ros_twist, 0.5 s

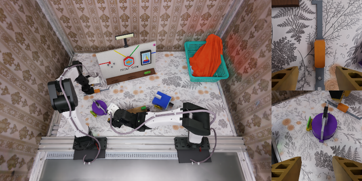R 135 161 124, 41 69 -59, 86 -52 -1, 43. L 363 333 54, 9 -25 -96, -96 -26 -3, 51. Camera -165 4 949, 49 2 -87, 0 -100 -3

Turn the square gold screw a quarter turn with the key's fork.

right_twist: {linear: {x: 0.000, y: 0.000, z: 0.000}, angular: {x: 0.00, y: 0.00, z: 0.00}}
right_gripper: {position: 0.044}
left_twist: {linear: {x: 0.003, y: -0.006, z: -0.027}, angular: {x: -0.01, y: 0.00, z: 0.00}}
left_gripper: {position: 0.050}
